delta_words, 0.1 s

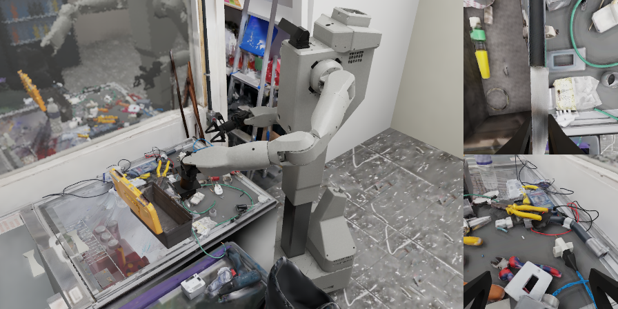R -118 1159 1869, -88 34 -33, -35 0 94, 89. L -200 1135 1330, -18 96 19, 84 5 55, 16. Camera 1307, 0 56 83, 100 0 0

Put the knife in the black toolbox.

R down 2 away 1 close 1 L left 47 up 1 near 33 tipnear 1 tipleft 2 close 16
